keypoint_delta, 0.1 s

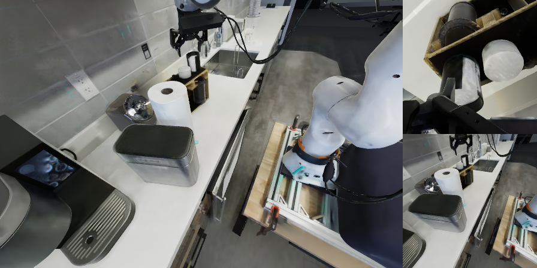R -71 232 666, -13 95 28, -91 -1 -40, 85. Camera 539, -6 76 65, 100 8 0

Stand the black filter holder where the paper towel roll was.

R510503525489494514498495516
